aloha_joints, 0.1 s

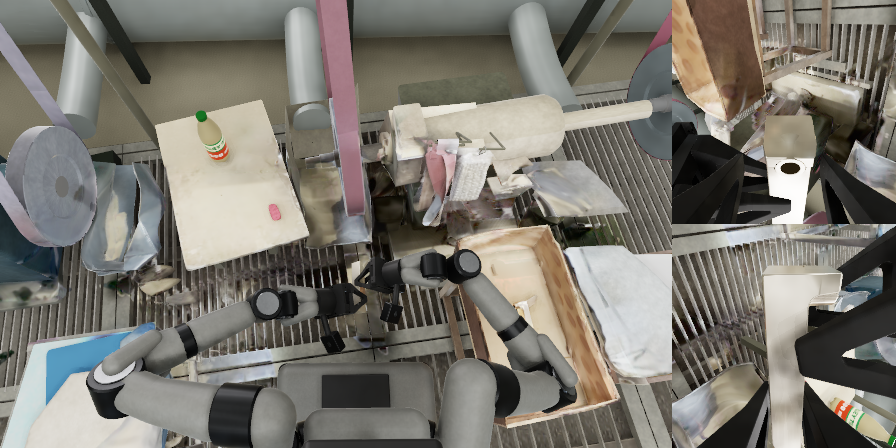R joints -9 51 -19 -130 -31 -51 -61, 341 -11 192, 0 70 -71, 3 71 70, 19. L joints -54 70 -79 -133 -53 -19 -18, 295 5 200, 17 -70 -69, 0 70 -71, 48. Camera 59 33 1263, 38 1 -93, -1 -100 -2
[-0.950, 1.228, -1.380, -2.327, -0.923, -0.328, -0.306, 0.53, -0.164, 0.888, -0.336, -2.270, -0.538, -0.893, -1.068, 0.21]

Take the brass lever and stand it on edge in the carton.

[-0.950, 1.228, -1.385, -2.329, -0.921, -0.328, -0.316, 0.60, -0.161, 0.887, -0.330, -2.271, -0.537, -0.901, -1.054, 0.00]
